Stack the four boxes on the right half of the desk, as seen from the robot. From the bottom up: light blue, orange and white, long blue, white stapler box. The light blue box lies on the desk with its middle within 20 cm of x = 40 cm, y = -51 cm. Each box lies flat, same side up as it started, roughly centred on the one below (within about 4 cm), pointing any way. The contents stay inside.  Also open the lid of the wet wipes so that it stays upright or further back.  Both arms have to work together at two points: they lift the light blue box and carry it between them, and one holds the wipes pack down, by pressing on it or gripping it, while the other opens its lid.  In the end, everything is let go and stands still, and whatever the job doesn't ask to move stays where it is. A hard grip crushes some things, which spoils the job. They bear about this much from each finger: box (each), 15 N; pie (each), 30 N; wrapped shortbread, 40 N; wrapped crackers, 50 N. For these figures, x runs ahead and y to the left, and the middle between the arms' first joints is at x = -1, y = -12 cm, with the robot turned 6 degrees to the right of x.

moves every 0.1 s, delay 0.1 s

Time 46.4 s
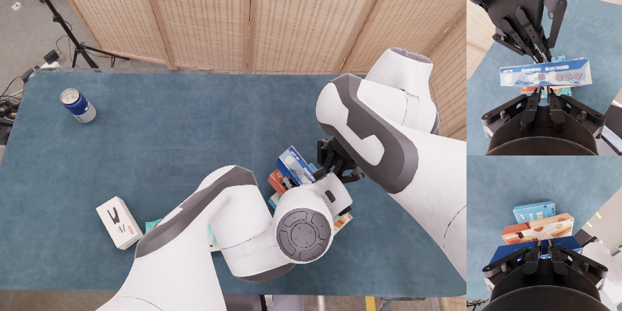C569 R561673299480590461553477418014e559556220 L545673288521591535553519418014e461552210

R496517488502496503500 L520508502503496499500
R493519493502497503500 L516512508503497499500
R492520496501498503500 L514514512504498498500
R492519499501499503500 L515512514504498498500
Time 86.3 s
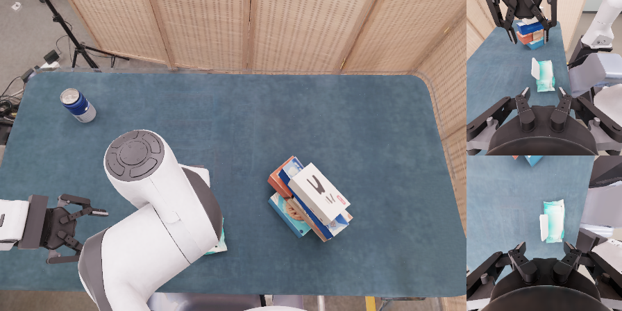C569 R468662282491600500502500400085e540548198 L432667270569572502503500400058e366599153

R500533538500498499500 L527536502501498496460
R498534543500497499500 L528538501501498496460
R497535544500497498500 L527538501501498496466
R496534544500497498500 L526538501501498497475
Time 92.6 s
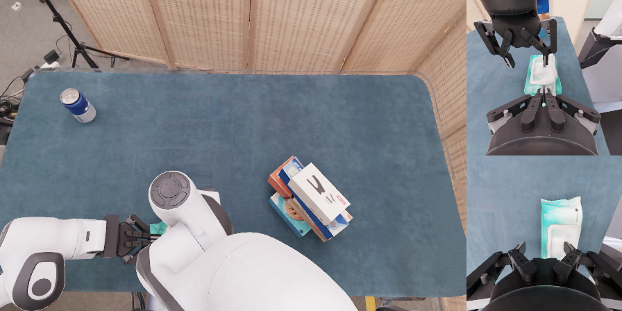C569 R472702279493600498506499400085e531559219 L454703268575566504505501400001e353604181

R496495489 L494508505
R498495480 L494508505
R498496472 L494508505
R499500472 L494508505
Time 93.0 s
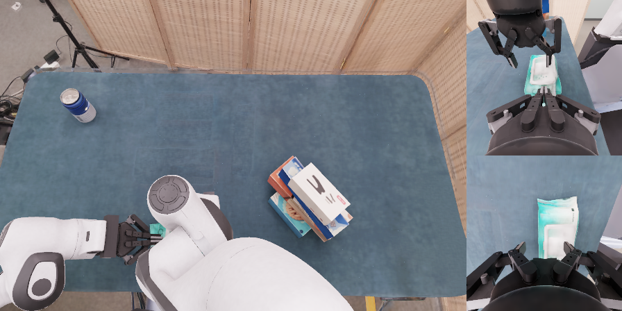C569 R472702276494600498507499400085e531558218 L454703268575566504505501400001e353604181

R499503475502502502500 L494508505
R499506484501502502500 L494508505
R498508493501502502500 L494508505
R498506499501501502500 L494508505
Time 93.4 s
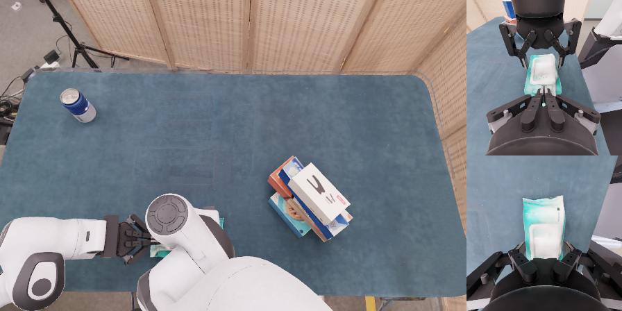C569 R472703269494600498506499400085e531557215 L454703268575566504505501400001e353604181

R497504503502501503500 L494508505
R497503504502501503500 L494508505
R497503504502501503500 L494508505
R497503504 L494508505
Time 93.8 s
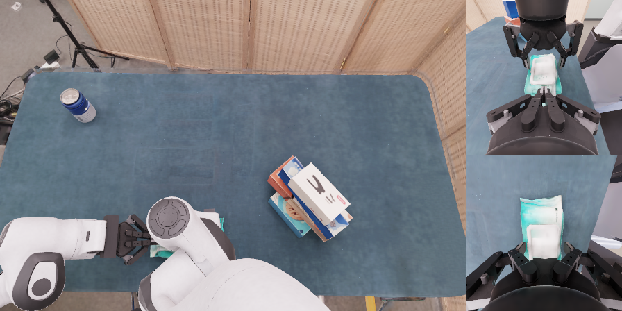C569 R472704268494600499506499400085e531557215 L454703268575566504505501400001e353604181

R497503504 L494508505
R497503503 L494508505
R498503502 L494508505
R498503501 L494508505
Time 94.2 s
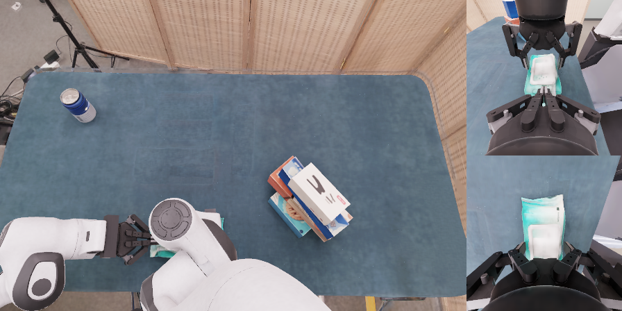C569 R472704269492600500506501400085e531557215 L454703268575566504505501400001e353604181

R498502500 L494508505
R498501500 L494508505
L494508505
L494508505
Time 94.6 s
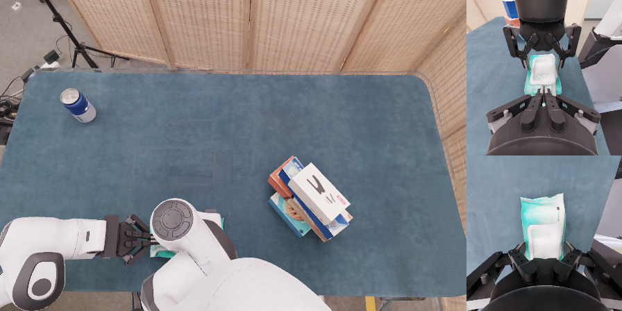C569 R472704269492600500505501400085e531557216 L454703268575566504505501400001e353604181

L494508505
L494508505
L494508505
L494508505
L494508505
L494508505
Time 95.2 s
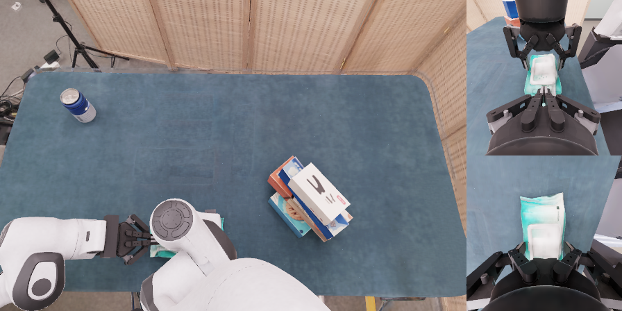C569 R471704269492600500505501400085e531557216 L454703268575566504505501400001e353604181

L494508505
L494508505
L494508505
L494508505
R500501499499500499465 L494508505
R500501500499500499465 L494508505
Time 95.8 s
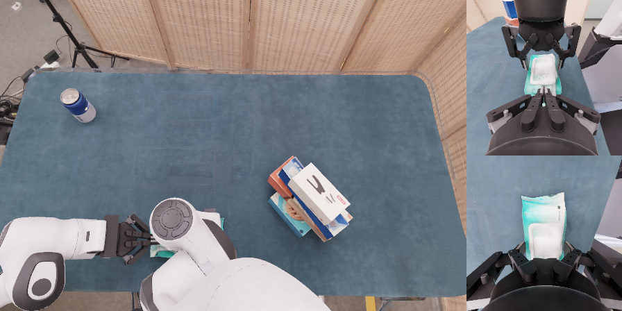C569 R471704269491600500505501400083e531557216 L454703268575566504505501400001e353604181

R500501500499500499468 L494508505
R501501500499500499477 L494508505
R501501499500500499486 L494508505
R501501499500500500486 L494508505
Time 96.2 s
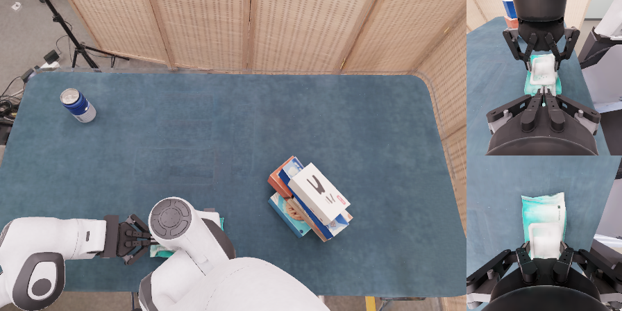C569 R471704269492600500505501400064e531557216 L454703268575566504505501400001e353604181

R501501499500500500486 L494508505
L494508505
L494508505
L494508505
L494508505
L494508505
L494508505
R501500499496500499490 L494508505
R501499499493500499490 L494508505
R501498499486500499490 L494508505
R501496499481500499490 L494508505
R501495500478500499490 L494508505e497513497
